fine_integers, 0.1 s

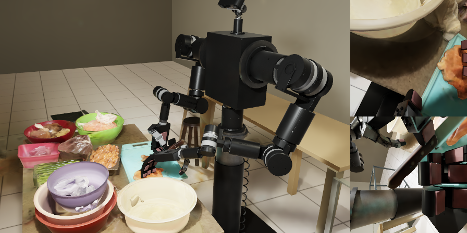R 351 -156 102, 61 61 -50, -61 -3 -79, 0, tips -18 94 159, -26 127 155, -16 94 83, -12 113 60. L 413 22 67, -52 -60 -60, -84 24 48, 117, tips -35 -91 164, 57 -215 209, 53 -241 183, 46 -262 153. Base. Camera 1063 1360 926, -42 -84 -34, -90 44 0
35141,-15606,10219,-17270,11906,-2189,0,-1763,9386,15868,-2624,12691,15518,-1557,9379,8289,-1250,11325,5961,41264,2233,6713,15211,-16208,1129,11729,-3457,-9114,16351,5696,-21502,20885,5336,-24113,18317,4638,-26156,15350,0,0,0

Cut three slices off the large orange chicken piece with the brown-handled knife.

33981,-15860,9814,-17315,11885,-2193,0,-1807,9367,15905,-2677,12723,15550,-1535,9360,8271,-1242,11323,5959,41273,2211,6726,15213,-16214,1131,11739,-3426,-9113,16387,5683,-21502,20887,5322,-24114,18320,4702,-26179,15356,-19,-15,-3
